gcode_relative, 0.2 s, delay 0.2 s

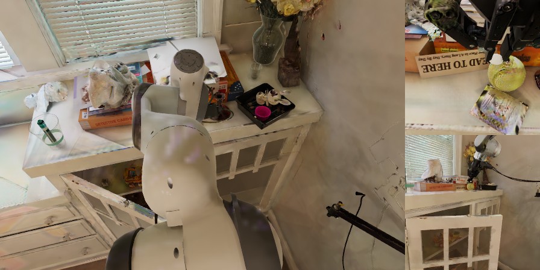R 760 -260 89, 45 -13 -88, -21 -98 3, 18. Camera 148 -3 747, 55 -30 -78, -48 -88 0

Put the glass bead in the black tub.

G91 G1 X-5.3 Y-24.2 Z4.0 A0.5 B0.2 C-2.8 S0.0
